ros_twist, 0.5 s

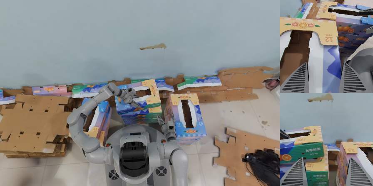R 336 -259 535, 93 0 -37, -1 -100 -2, 119. L 482 -50 516, 1 -63 -78, -99 -9 6, 94. Camera -142 -30 1746, 50 -2 -86, -7 -100 -1

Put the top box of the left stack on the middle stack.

right_twist: {linear: {x: 0.000, y: 0.000, z: 0.000}, angular: {x: 0.00, y: 0.00, z: 0.00}}
right_gripper: {position: 0.119}
left_twist: {linear: {x: -0.019, y: -0.037, z: -0.060}, angular: {x: 0.13, y: 0.07, z: -0.14}}
left_gripper: {position: 0.088}
